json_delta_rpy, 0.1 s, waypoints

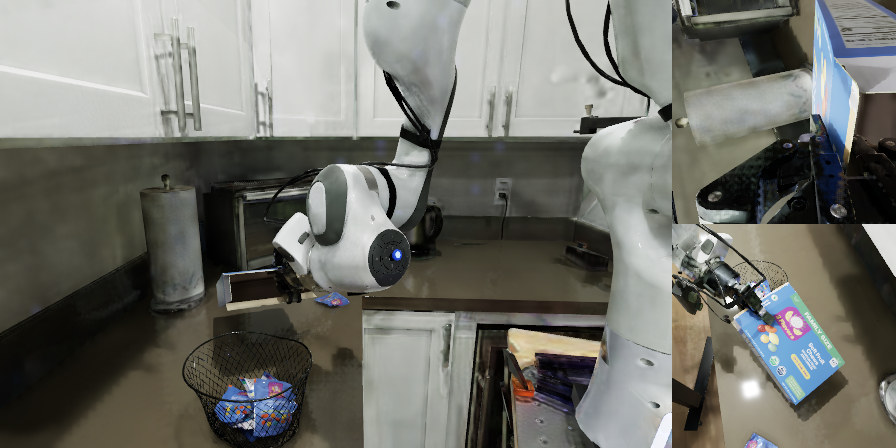R 583 -96 187, 79 -52 -33, -22 27 -94, 7. Camera 204 519 447, 36 -90 -23, -93 -37 0

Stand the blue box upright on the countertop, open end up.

{"arm": {"position": {"x": -39.6, "y": 43.1, "z": 3.5}, "rotation": {"roll": 4.4, "pitch": 4.6, "yaw": -13.5}}}
